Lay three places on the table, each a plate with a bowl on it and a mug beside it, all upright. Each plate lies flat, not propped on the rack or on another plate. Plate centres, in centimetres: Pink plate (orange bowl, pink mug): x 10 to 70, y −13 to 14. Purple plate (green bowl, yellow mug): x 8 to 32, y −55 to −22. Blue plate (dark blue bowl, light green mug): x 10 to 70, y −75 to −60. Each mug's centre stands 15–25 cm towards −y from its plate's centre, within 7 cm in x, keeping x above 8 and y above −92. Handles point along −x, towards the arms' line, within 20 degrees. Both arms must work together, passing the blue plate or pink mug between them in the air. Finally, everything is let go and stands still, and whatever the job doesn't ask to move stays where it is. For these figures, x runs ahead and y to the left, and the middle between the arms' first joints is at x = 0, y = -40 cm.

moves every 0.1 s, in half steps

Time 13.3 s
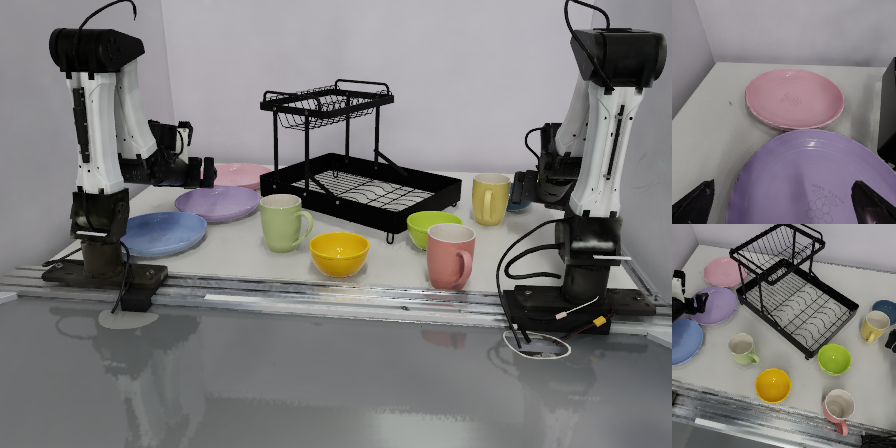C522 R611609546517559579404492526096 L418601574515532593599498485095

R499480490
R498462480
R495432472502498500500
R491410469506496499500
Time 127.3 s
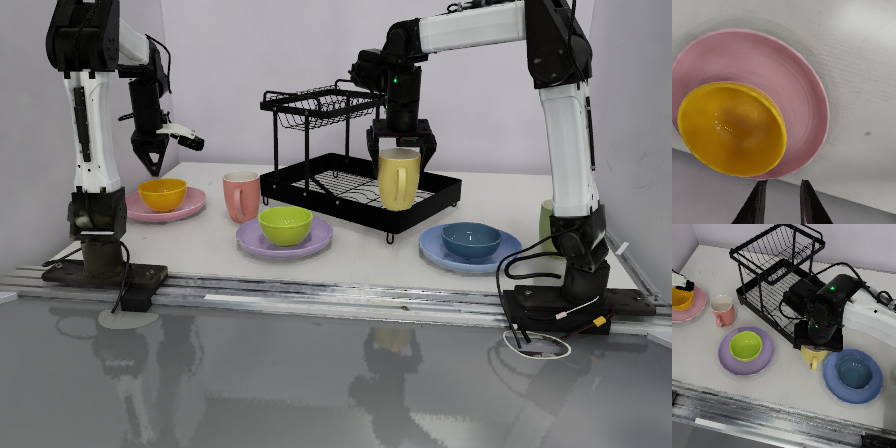C522 R528583514499598519400499499081 L399597559499600510515510402025

R452508460498504504490 L502460496
R453528466496508502490 L501462494
R459532472496508500490 L502464496
R464536481498512500490 L502468500
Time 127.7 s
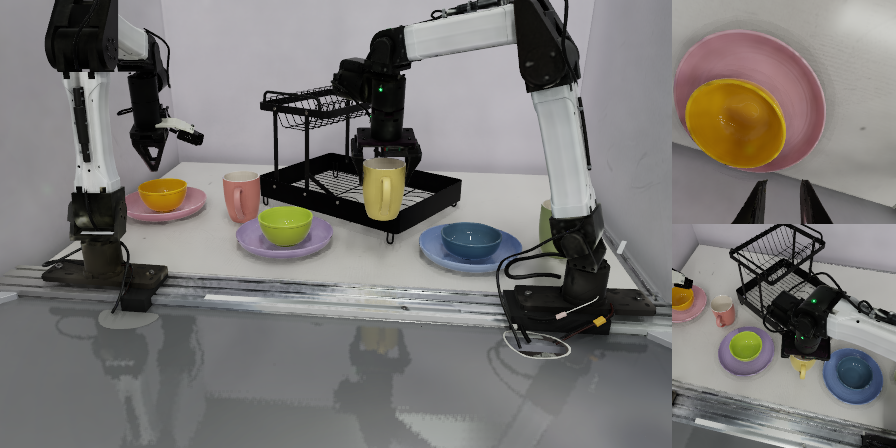C522 R521587509499598518400499498081 L399594558499600509515510402025

R471534489500514502490 L502476500
R481546508502522502490 L502480500
R490560519502526498490 L502480500
R500558518502522496490 L502480502
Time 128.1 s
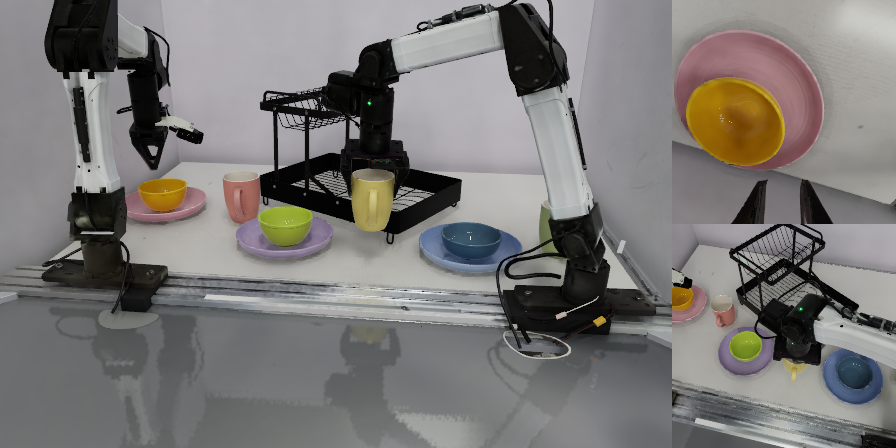C522 R517593509499598518400498504081 L399593558499600509515509402025

R507560513501518494490 L502482502
R511550507502514496490 L502488500
R511544507504512498490 L502496498
R511536507502510498490
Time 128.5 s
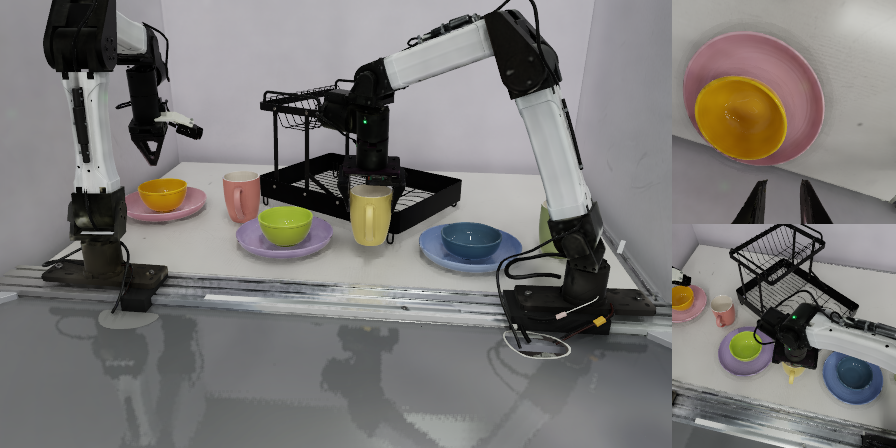C522 R516600510500598519400499508081 L399591558499599510515510402025

R513534505502510498490
R513530505502508498490
R515528505502508496490
R514528503502508496490
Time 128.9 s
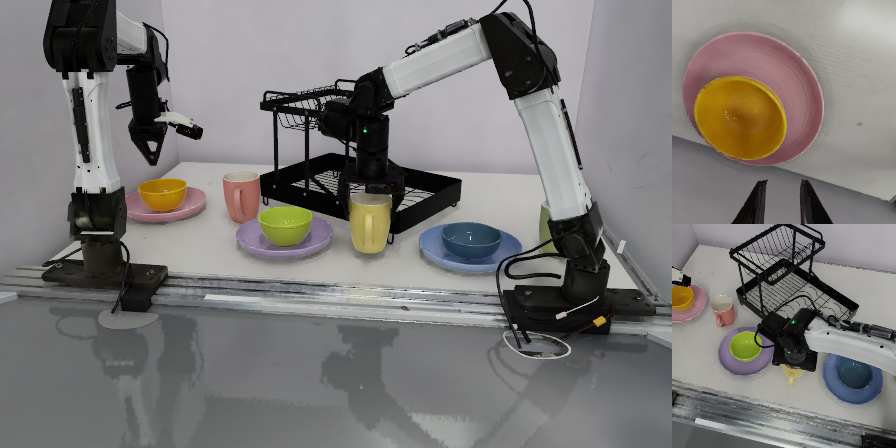C522 R516603510500598519400498508081 L399591558499599510514510402025

R514524503502508496490
R514526503500508496490
R516526502499506494490
R514522503500506496490
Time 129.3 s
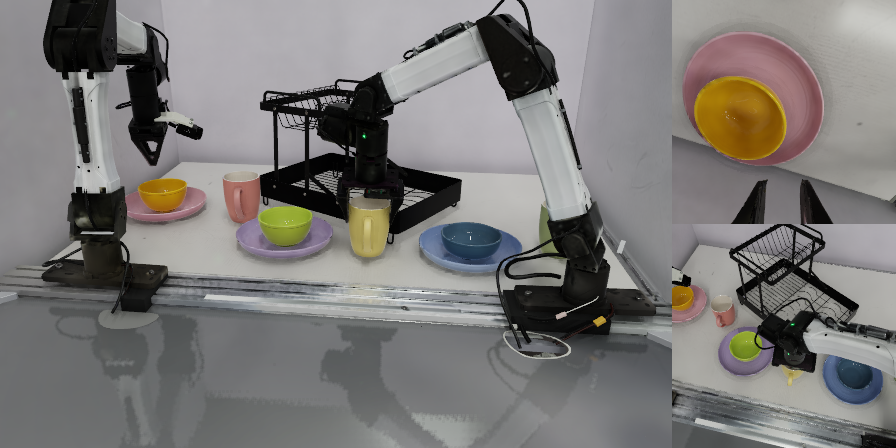C522 R516606511500598520400498509081 L399591558499599510514510402025

R518518500499506494490
R518512500499506494490
R518510500499506494490
R518510500499506494490
R518510500499506494490
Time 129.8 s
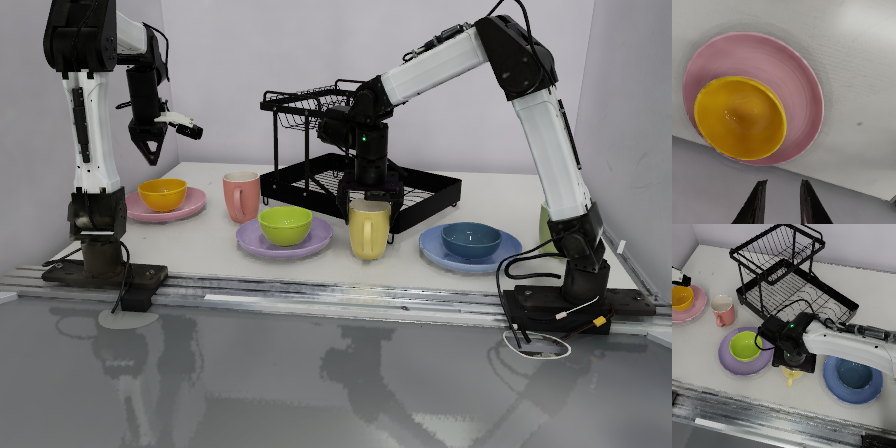C522 R516607510500598520400498509081 L399591558499599510514510402025

R516510500500506496490
R514506501500506496490
R508504501
hold
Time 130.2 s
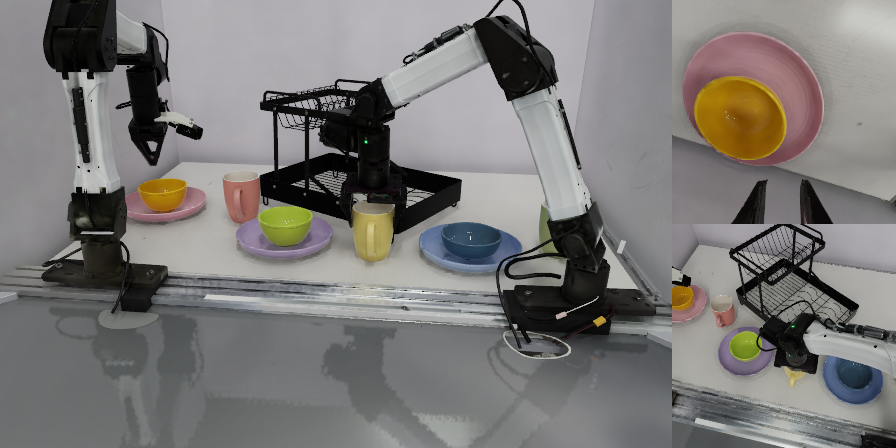C522 R518608511502598520401500511081 L399591558499599510514510402025

hold
hold
R500498498500498500516
R500498498500498500516
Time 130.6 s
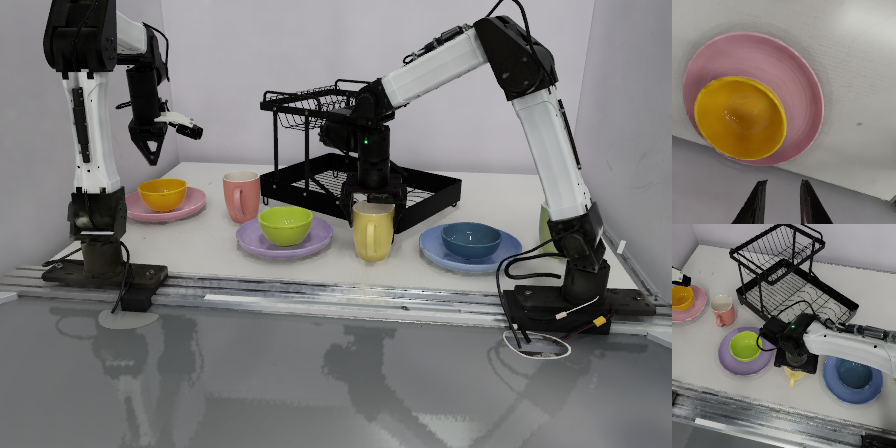C522 R518608511502598520401500512087 L399591558499599510514510402025

R500498498500498500515
hold
R499476494
R499456492
R497416488
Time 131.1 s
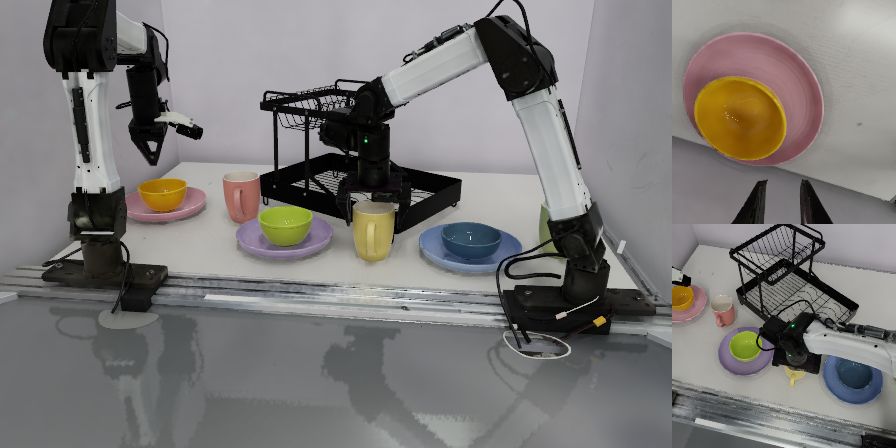C522 R518607511503598520401501512094 L399591558499599510514510402025

R495382486
R500374484
R510382481
R518406476
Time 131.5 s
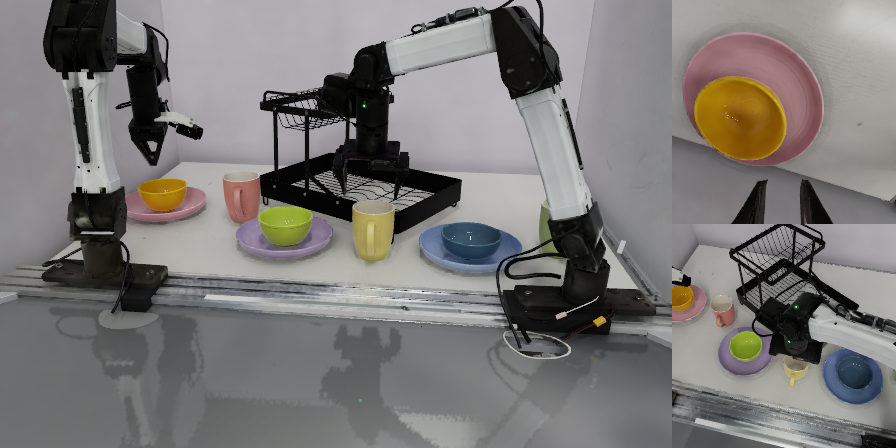C522 R516591512501598521401498512095 L399591558499599510514510402025

R522424476
R518448478
R512464481
R508474483
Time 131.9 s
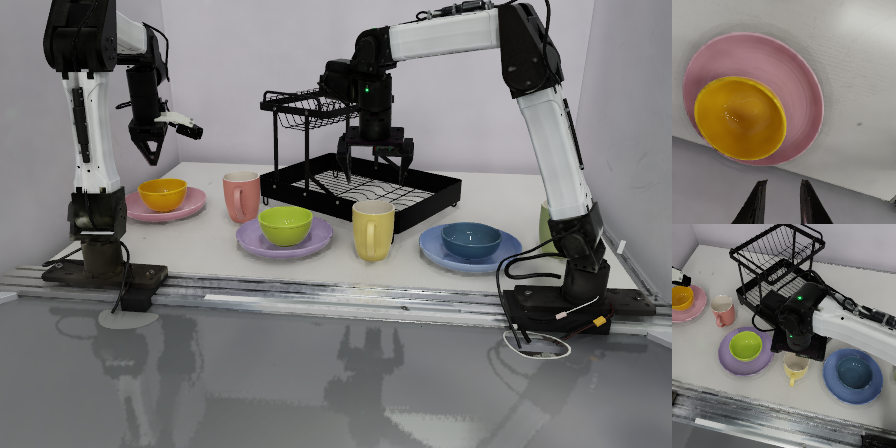C522 R518586511504598520401501512095 L399591558499599510514510402025

R503476488
R499476488
R499476490
R497476490
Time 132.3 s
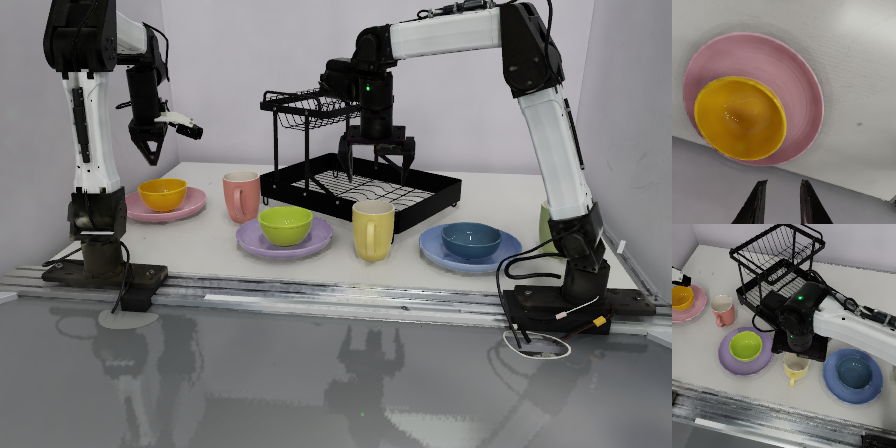C522 R519585510504598520401501512095 L399591558499599510514510402025

R497482494
R498492496
hold
R498506498
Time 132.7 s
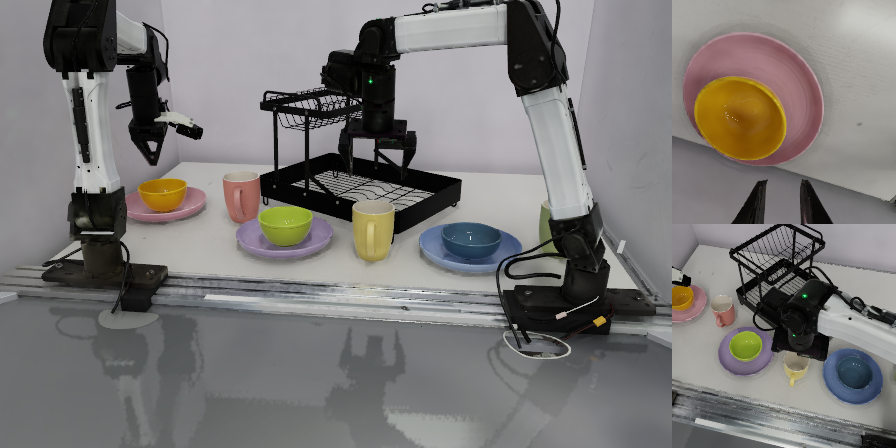C522 R519582509502598521401499512095 L399591558499599510514510402025

R498506498
R498506498
R498506498
R498506498
R498506498
R498506500
R498506500
R498506500
R498506500
R500504500
R500506500
R500504500
R500504502
R500504500
R500504500
R500504500
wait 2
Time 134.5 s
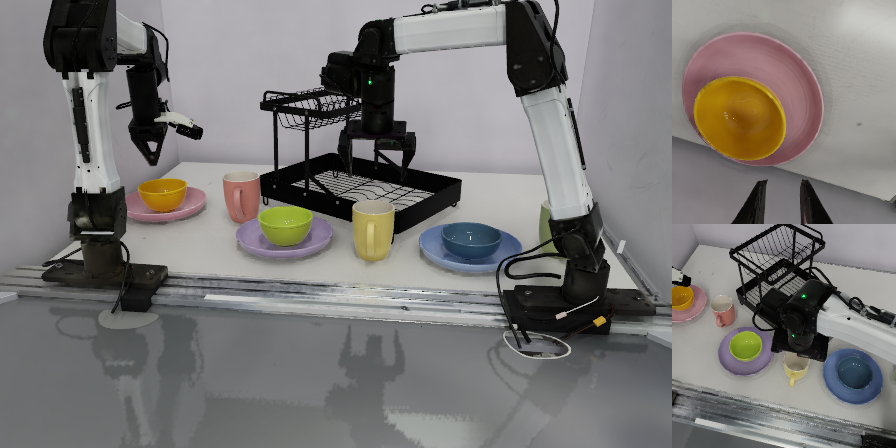C522 R519583509502598520401499512095 L399591558499599510514510402025

done
